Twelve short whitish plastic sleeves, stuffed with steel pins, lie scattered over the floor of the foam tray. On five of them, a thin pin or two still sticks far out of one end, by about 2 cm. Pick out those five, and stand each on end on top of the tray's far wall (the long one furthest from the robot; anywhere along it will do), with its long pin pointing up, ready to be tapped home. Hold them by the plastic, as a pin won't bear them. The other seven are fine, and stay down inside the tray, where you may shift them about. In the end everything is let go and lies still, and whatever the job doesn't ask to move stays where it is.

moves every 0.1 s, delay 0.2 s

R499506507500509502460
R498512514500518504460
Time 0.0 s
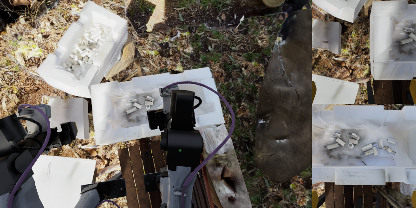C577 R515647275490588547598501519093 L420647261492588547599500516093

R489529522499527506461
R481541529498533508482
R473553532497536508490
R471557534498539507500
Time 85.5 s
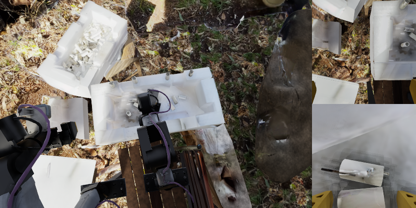C577 R494738305500585553598512481062 L420647261492588547599500516093

R498499502
R498499501
R499499501
hold
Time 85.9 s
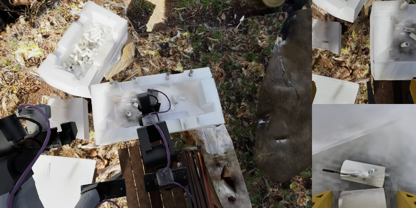C577 R494738305500584554598512482062 L420647261492588547599500516093

hold
hold
R500500500500500500460
R500500500500500500460
R500500500500500500460
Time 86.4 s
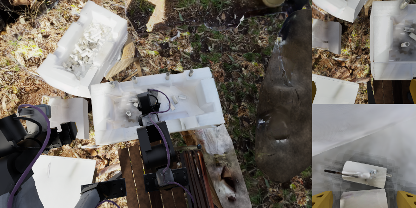C577 R494738305500584554598512482053 L420647261492588547599500516093

R500500500500500500460
R500500500500500500460
hold
hold
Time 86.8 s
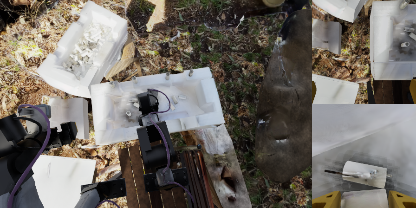C577 R494738305500584554598512482045 L420647261492588547599500516093

R501492500501503501490
R503484501502505501490
R513474495499517501490
R523464489496529500490
R537460484493543496490
R548463480491552492490
R552487478492553490490
R553506475493551489490
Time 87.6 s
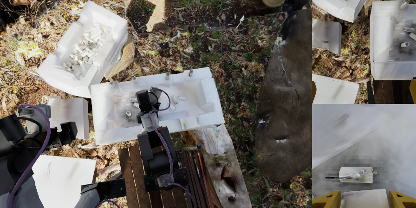C577 R498730306511586551590513459045 L420647261492588547599500516093

R545523478495541489490
R536533482496531490490
R529529483496520491490
R523521486497512493490
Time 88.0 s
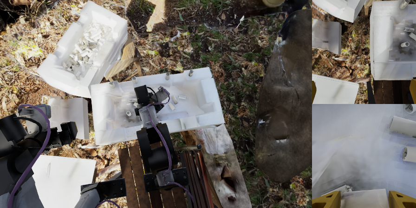C577 R506731305533586539567508427045 L420647261492588547599500516093

R519508490498508494490
R517503492499507494490
R517503492498506495490
R516503492498506495490
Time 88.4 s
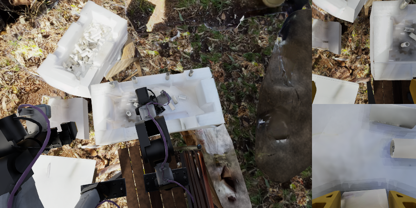C577 R508737302538586533561503421045 L420647261492588547599500516093

R516503491498505495490
R516503492498505495490
R515503491498505495490
R511503491497503496490
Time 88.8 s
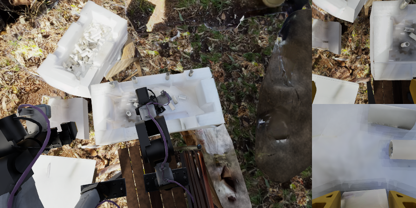C577 R509737302539586533560503420045 L420647261492588547599500516093

R506502492497502497490
R503502493497501499490
R502503493497500499490
R501502493497500499490
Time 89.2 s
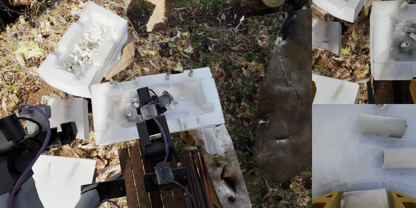C577 R512737302543584533557503418045 L420647261492588547599500516093

R501502493497499499490
R501502494497499500490
R500503494497499500490
R500502494
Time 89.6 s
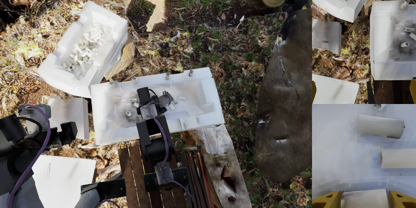C577 R512737302544584532556502417045 L420647261492588547599500516093

R500502494
R500503494
R500502495
R500502495
R500502495
R500502495
R500502495
R500502495
R500502495
R500502495498500500519
R500502495498500500519
R500502495498500500517
R496496511504500502500
R495495516506499502500
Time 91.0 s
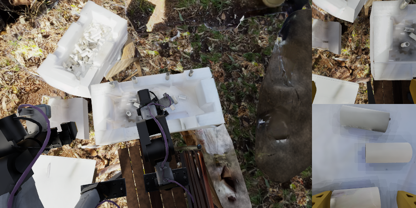C577 R514739297545585527556496418062 L420647261492588547599500516093

R495495515506499502500
R492485519507497503500
R489476522508494504500
R484464524504481506500
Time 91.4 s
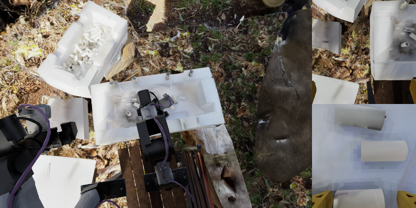C577 R514739297545585526557495418062 L420647261492588547599500516093

R480452526500469508500
R477447527497455509500
R476451526495445508500
R475461522497439506500
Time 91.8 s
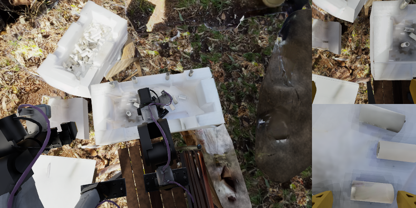C577 R510734299535589530570496429062 L420647261492588547599500516093

R474468520499437504500
R473471520505436503500
R473471522510435503500
R473472522516435503500
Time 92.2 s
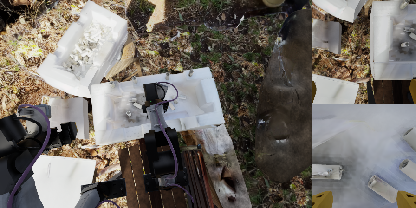C577 R506727303511594533597497475062 L420647261492588547599500516093

R474474522521436503500
R474477521526436503500
R474479520529436503500
R475480519532438502500
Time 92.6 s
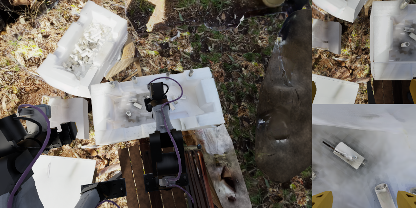C577 R502726303487593533594501533062 L420647261492588547599500516093

R476483518534440503500
R479488515532449503500
R483494512529456503500
R488498509522470503500
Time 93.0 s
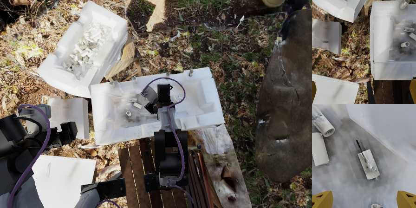C577 R498726304465586536563493577062 L420647261492588547599500516093

R492499508516481503500
R493495510513489503500
R494492511511493504500
R494491511510495504500
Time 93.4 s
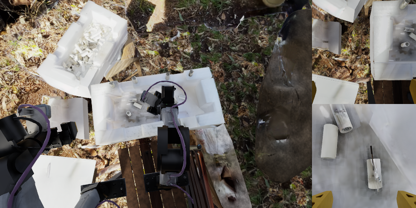C577 R497728304454582535540483590062 L420647261492588547599500516093

R495492510509496504500
R494492510508497504500
R494493510508498504500
R495493509507498503500
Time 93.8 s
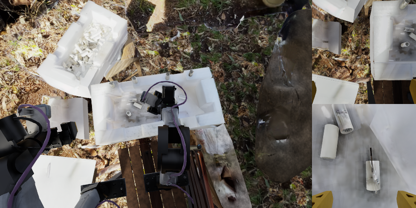C577 R497728304453580536537481591062 L420647261492588547599500516093

R497495508506499502500
R498496506504499501500
R500498504
hold
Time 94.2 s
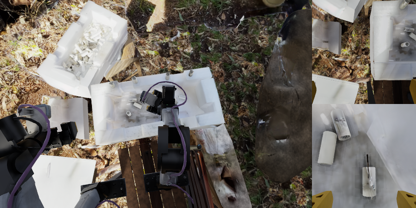C577 R496726306450577539536477591062 L420647261492588547599500516093

hold
hold
hold
R501500500500501500470
R500500500500501500470
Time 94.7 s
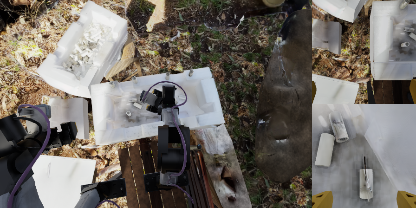C577 R496726307449576540536476590062 L420647261492588547599500516093

R500500500500501500484
hold
hold
hold
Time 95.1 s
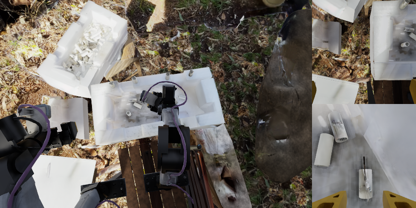C577 R496726307449576540536476590033 L420647261492588547599500516093

R499509504
R498518509500500499500
R496526512
R495527515
R495516518503501499500
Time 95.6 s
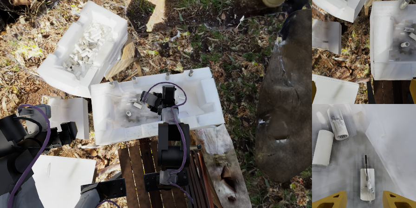C577 R496730306449577539536478591033 L420647261492588547599500516093

R495508520505501499500
R495506512
R496502509
R497498510
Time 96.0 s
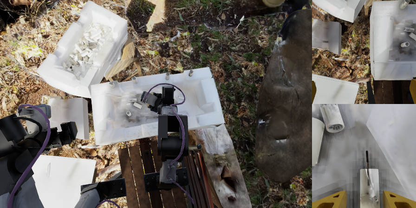C577 R495737308449577539536478591033 L420647261492588547599500516093

R497497509
R497497509
R497498508
R498498507
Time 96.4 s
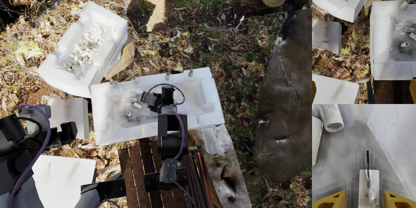C577 R495738309449576540536477590033 L420647261492588547599500516093

R499499505
R500500502
hold
hold
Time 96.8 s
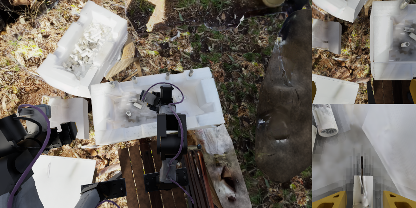C577 R494737311450576541536476590033 L420647261492588547599500516093

hold
R500500500500499500467
R500500500500499500467
R500500500500499500481
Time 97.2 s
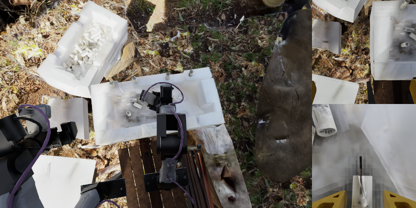C577 R494738311451577541536476590026 L420647261492588547599500516093

R500500499500499500481
R500500499500499500481
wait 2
R500493496
R499486494500498500490
R500478484498493500490
R501470474496488501490
R502475465493484503490
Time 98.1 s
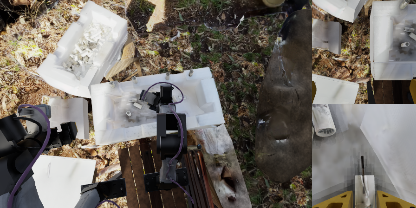C577 R494738311451577541536476590020 L420647261492588547599500516093

R503484460491481505490
R505497468491485505490
R504504476492489505490
R500507485495493505490
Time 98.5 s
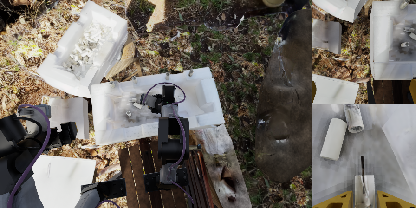C577 R495734304446579529524481595020 L420647261492588547599500516093

R498511490495497505490
R498508490495498504490
R498502493497499504490
R499498495498499503490
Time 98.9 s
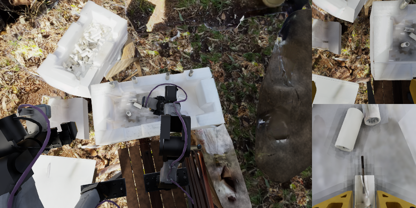C577 R496737301444579523518485597020 L420647261492588547599500516093

R499499494498500503490
R499499494498500503490
R499499494498500503490
R499499494498500503490
R499499494498500503490
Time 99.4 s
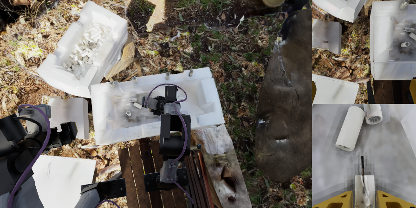C577 R496737301443579522518485597020 L420647261492588547599500516093

R500500494
R500501494
R499501495
R499501495
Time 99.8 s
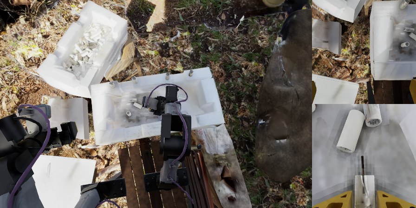C577 R496737301441578522518486597020 L420647261492588547599500516093

R500501496
R500501498
hold
hold
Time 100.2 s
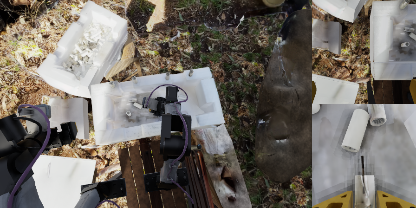C577 R496737299441578521518488598020 L420647261492588547599500516093

hold
R500499501500500499514
R500499501500500499514
R500499501500500499512
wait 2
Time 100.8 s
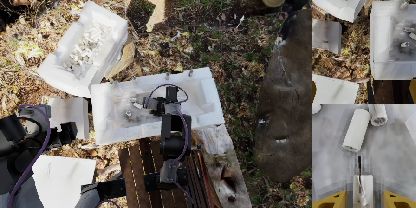C577 R496737299441578521518488598032 L420647261492588547599500516093

hold
R507504500497503490500
R513508498494507480500
R516507497491509467500
R516502497490511458500
R515499497490511452500
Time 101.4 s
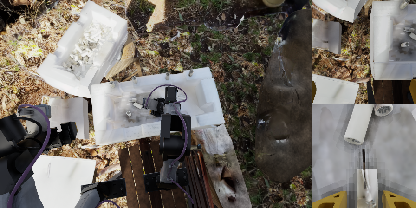C577 R497739298448583518519490598032 L420647261492588547599500516093

R515497496491512449500
R511496498493510455500
R509497502495509460500
R506503504497507471500
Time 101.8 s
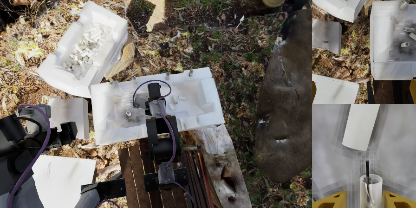C577 R495739298485598512517491598032 L420647261492588547599500516093

R504508503498505479500
R506507500498504486500
R507503502500504491500
R508502503501504493500
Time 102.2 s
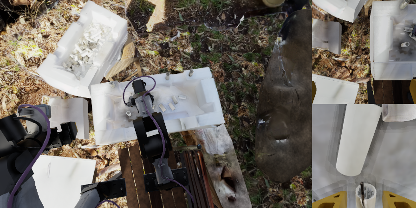C577 R492738299508599509517490598032 L420647261492588547599500516093

R507502503501503494500
R506502503501503494500
R506502503501503494500
R505502502501502495500
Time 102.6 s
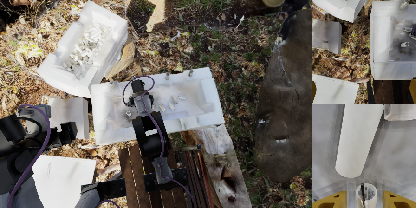C577 R493738299511599508517490598032 L420647261492588547599500516093

R503502501501501497500
hold
hold
hold
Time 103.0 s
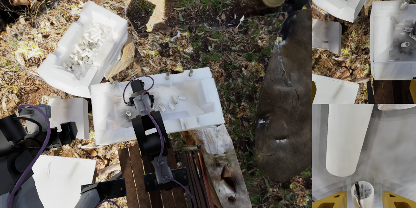C577 R494739300515598509519488597032 L420647261492588547599500516093

hold
hold
hold
R499500500500500501468
R499500500500500501468
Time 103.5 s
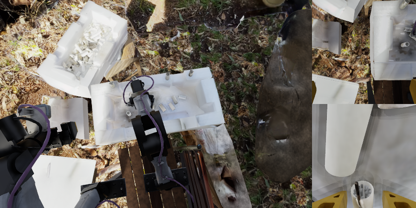C577 R494739300516598509519488597032 L420647261492588547599500516093

R499500500500500501481
R499500500500500501481
R499500500500500501481
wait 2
R497490506504501502490
R495480513508502503490
R494459519517510508490
R492438526527517513490
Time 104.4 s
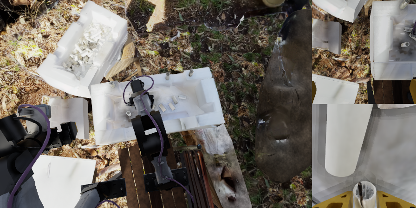C577 R494739300516598509519488597020 L420647261492588547599500516093

R493417530537527520490
R494408534542533526490
R496410538545536532490
R498414541545537536490
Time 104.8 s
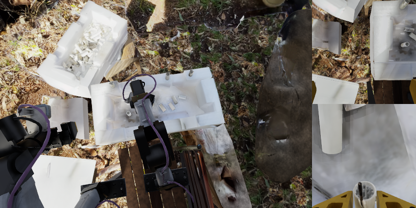C577 R493725302510596525536473589020 L420647261492588547599500516093

R502417545546535540490
R502415549548533543490
R502416551550529544490
R501415552552525545490
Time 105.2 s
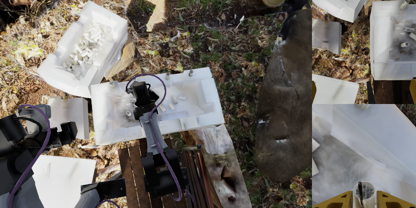C577 R494707308500582557571460558020 L420647261492588547599500516093

R502421549552520544490
R503423545553516543490
R504436540550511539490
R505452534547508534490
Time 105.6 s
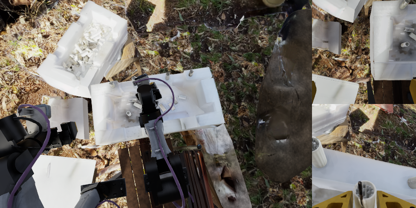C577 R495696319494555583594475523020 L420647261492588547599500516093

R506475524539504524490
R506487517533502516490
R505491511526501510490
R504492507521501506490
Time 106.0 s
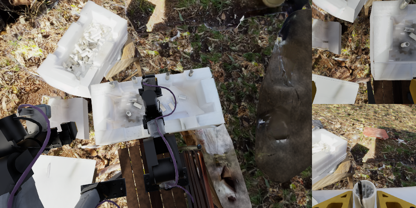C577 R496699327493529595599495509020 L420647261492588547599500516093

R504492503515500504490
R505500500508500503490
R505500499505500502490
R505500498503500501490
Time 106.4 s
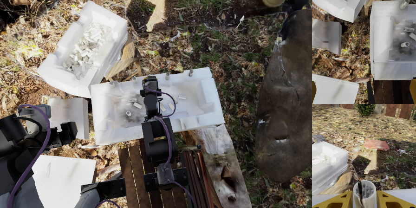C577 R496703329492516598600498508020 L420647261492588547599500516093

R505500498
R505500498
R505500498
R505500498
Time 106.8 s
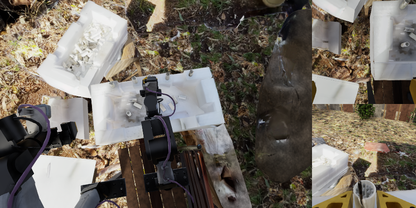C577 R496703330492514599600499508020 L420647261492588547599500516093

R505500498
R505500499
R504500499
R503500500
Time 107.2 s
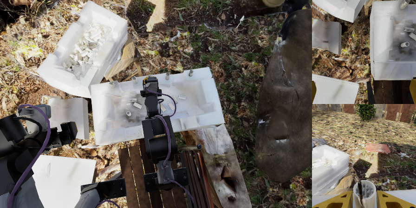C577 R496703329491513599600499509020 L420647261492588547599500516093

R502500500
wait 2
R501500500500501500528
R501500500500501500528
R501500500500501500523
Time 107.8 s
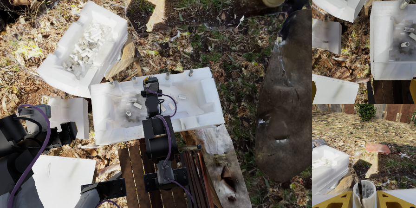C577 R496703329491513599600499509021 L420647261492588547599500516093

R499495502
R499494502
R499494502
R500492496
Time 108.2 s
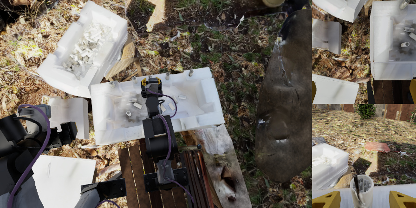C577 R497705329491514599600499509046 L420647261492588547599500516093

R500490489501500501500
R501486479499500500500
R501477472498500500500
R500458476
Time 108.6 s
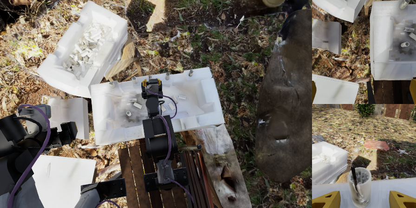C577 R498707326492517598600499508046 L420647261492588547599500516093

R499449481
R496452487505499501500
R495461489505498501500
R494478492503498500500
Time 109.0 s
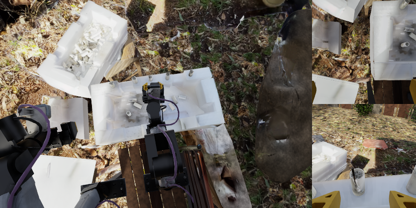C577 R499696319494517598600499507046 L420647261492588547599500516093

R495489494
R494492496
R494491496
R494489496
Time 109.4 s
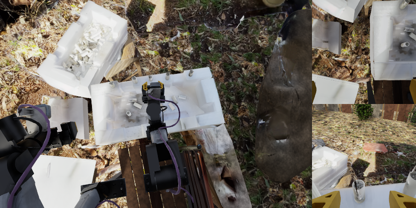C577 R500691318493515599600499507046 L420647261492588547599500516093

R494489497
R495489498
R497491499
R499495499
